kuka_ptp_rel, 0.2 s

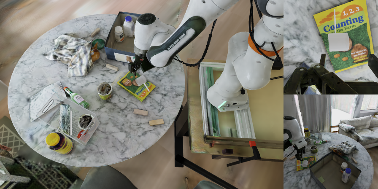R joints 7 -4 -17 -151 4 153 40, 436 -69 129, 6 4 -100, 81 58 7, 75. Camera 395 498 992, 3 -45 -89, -100 -7 0

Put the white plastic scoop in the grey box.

PTP_REL {A1 0.13, A2 4.56, A3 0.62, A4 0.09, A5 4.91, A6 4.02, A7 -6.86}
GRIP(74.2)
